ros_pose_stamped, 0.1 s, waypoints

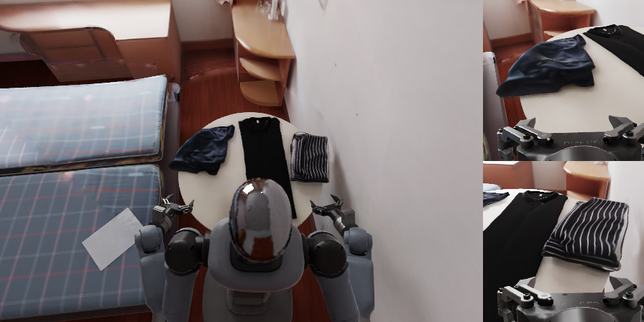R 303 -330 130, 79 22 -57, 27 -96 1, 103. L 296 323 123, 78 -23 -58, -27 -96 1, 103. Camera -128 34 1257, 48 1 -88, 2 -100 0
right_pose: {position: {x: 0.3028, y: -0.3302, z: 0.1301}, orientation: {x: -0.877, y: -0.126, z: -0.459, w: 0.058}}
right_gripper: {position: 0.1032}
left_pose: {position: {x: 0.2964, y: 0.3228, z: 0.1235}, orientation: {x: 0.881, y: -0.120, z: 0.453, w: 0.069}}
left_gripper: {position: 0.1032}

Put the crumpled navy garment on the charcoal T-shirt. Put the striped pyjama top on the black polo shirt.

right_gripper: {position: 0.0517}
left_pose: {position: {x: 0.3057, y: 0.3246, z: 0.1214}, orientation: {x: 0.844, y: -0.213, z: 0.488, w: 0.061}}
left_gripper: {position: 0.0522}
